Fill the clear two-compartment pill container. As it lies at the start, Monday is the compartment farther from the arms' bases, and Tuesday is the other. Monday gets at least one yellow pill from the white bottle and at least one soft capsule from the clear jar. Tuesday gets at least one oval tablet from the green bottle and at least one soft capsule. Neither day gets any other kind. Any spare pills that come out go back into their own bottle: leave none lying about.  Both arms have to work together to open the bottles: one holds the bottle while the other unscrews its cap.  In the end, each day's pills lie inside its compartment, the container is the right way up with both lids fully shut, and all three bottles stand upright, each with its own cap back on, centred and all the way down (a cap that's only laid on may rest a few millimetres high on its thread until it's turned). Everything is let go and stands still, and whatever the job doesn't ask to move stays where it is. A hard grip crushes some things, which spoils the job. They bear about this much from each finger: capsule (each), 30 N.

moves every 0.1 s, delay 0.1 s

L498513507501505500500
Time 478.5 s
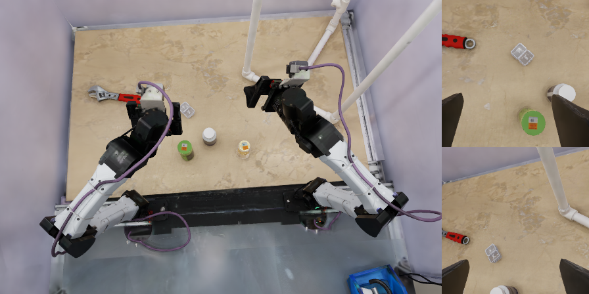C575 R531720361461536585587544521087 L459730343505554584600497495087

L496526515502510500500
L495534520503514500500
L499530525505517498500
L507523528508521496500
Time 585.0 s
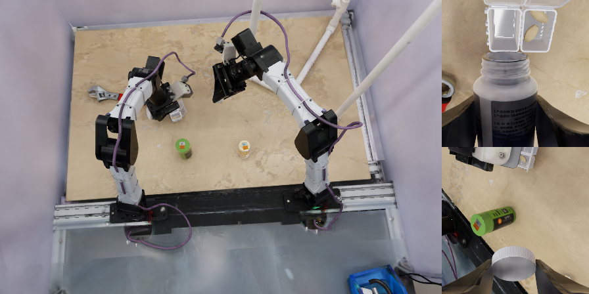C575 R499751365430571493560563549038 L447790368517599502542494409050

L504498504505502497490
L502497504504501498490
L501496505503501499490
L501495505503501499490
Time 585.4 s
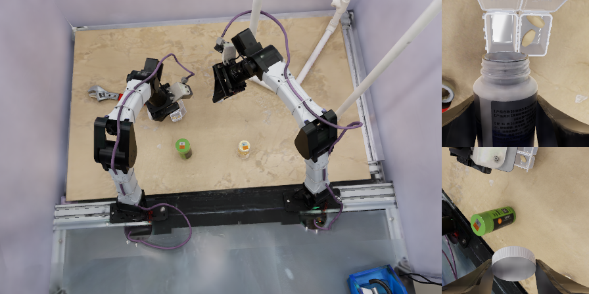C575 R499751365430571493560563549038 L448790368520598504540495409050

L501495505503500499490
L501495505503500499490
L501495504
L500496503
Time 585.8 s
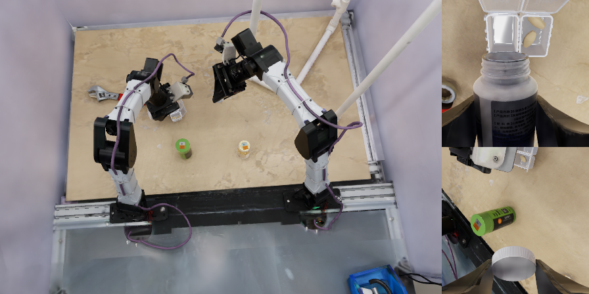C575 R499751365430571493560563549038 L448790368521598505540496408050

L500497502
hold
hold
hold
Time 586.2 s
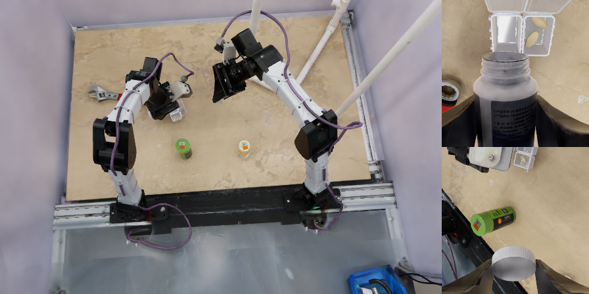C575 R499751365430571493560563549038 L448789369521598506540497408050

L500500499497500508490
L500499497493500515490
L500497497491500522490
L500499494487499527490
L496504488484497530490
L491504486483496532490
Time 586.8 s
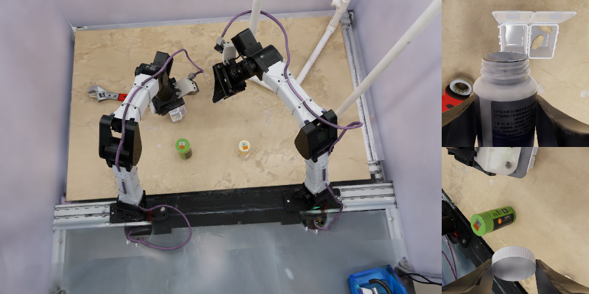C575 R499751365430571493560563549038 L451786372508600504537501407050

L491502493489496518490
L491501499495496506490
L492500501499496499490
L491503501502497492490
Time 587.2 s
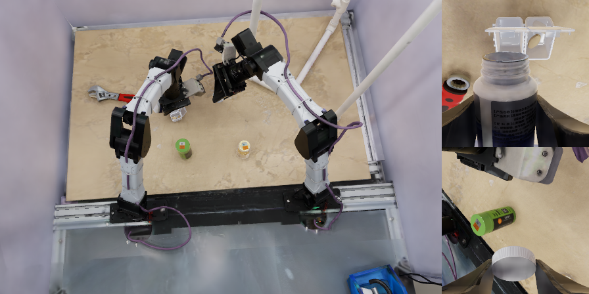C575 R499751365430571493560563549038 L451786372495600496539498408050

L494505500506498485490
L497507498509500480490
L499505500511501477490
L504503506510502482490
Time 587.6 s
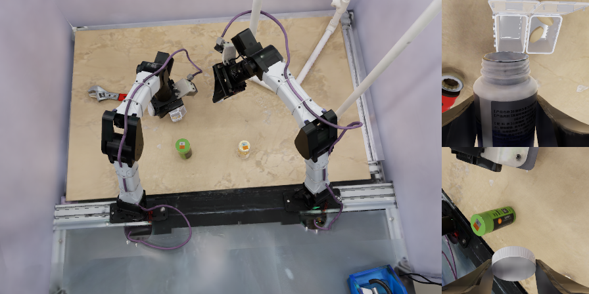C575 R499751365430571493560563549038 L448788370508600499542496409050

L506503505507502488490
L506504502504503494490
L504505496501502497490
L502503495
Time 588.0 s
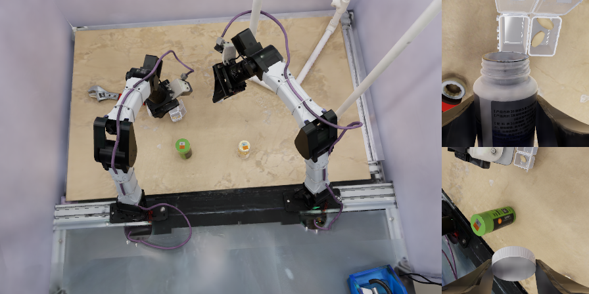C575 R499751365430571493560563549038 L448789370520598506541497409050

L501501498
hold
L500501498
L500501498
